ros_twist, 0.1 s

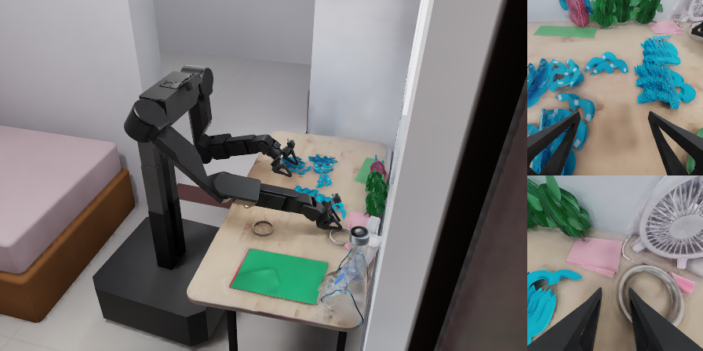R 707 -51 31, 74 30 -60, 37 -93 -1, 39. L 438 227 53, 78 -1 -63, 0 -100 1, 99. Camera 909 -1467 1216, -28 78 -56, 94 34 0

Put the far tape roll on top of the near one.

right_twist: {linear: {x: 0.005, y: 0.002, z: -0.021}, angular: {x: 0.00, y: 0.00, z: 0.00}}
right_gripper: {position: 0.040}
left_twist: {linear: {x: 0.000, y: 0.000, z: 0.000}, angular: {x: 0.00, y: 0.00, z: 0.00}}
left_gripper: {position: 0.099}
